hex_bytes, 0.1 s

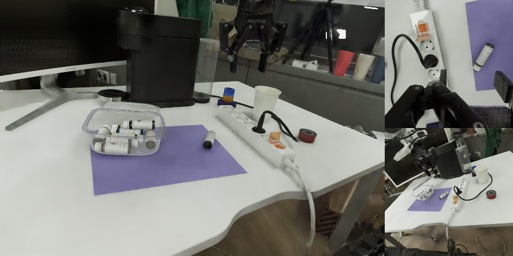R 137 100 562, 10 99 6, -98 10 -17, 64. Camera 316, 5 42 91, 99 -12 0

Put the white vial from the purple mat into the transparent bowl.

7DB8638887D180F8B0565
